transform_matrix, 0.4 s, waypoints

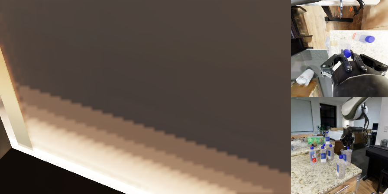R 426 40 202, -1 -1 -100, 2 100 -1, 31. Camera 129 945 849, 31 -68 -66, -91 -41 0
matrix: -1.000 0.015 -0.006 0.426 0.015 1.000 -0.008 0.040 0.006 -0.008 -1.000 0.202; gripper: 0.031

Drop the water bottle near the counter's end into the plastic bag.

matrix: -1.000 0.000 -0.002 0.525 0.000 1.000 0.001 -0.106 0.002 0.001 -1.000 0.190; gripper: 0.001
